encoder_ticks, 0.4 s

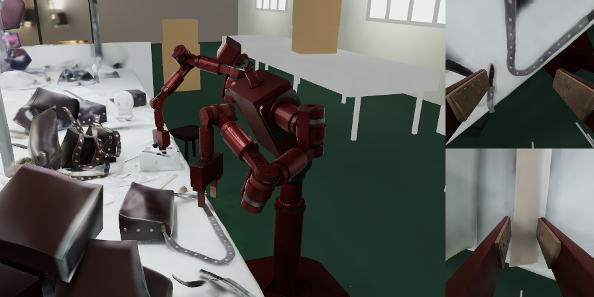R joints 41 39 -60 -76 130 47 -12, 487 -555 31, -4 17 -98, 21 -96 -17, 27. L joints -25 53 -23 -113 -96 110 -31, 489 355 214, 0 0 -100, -70 -71 0, 74. Base. Head -22 60. Camera 821 1576 853, -28 -90 -34, -95 30 0
2518,2494,1369,1180,3526,2580,1915,27,1761,2649,1788,767,956,3302,1691,74,0,0,2048,1799,2731

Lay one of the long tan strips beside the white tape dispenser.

2504,2496,1372,1185,3527,2571,1912,16,1761,2649,1788,767,956,3302,1691,74,0,0,2048,1800,2732
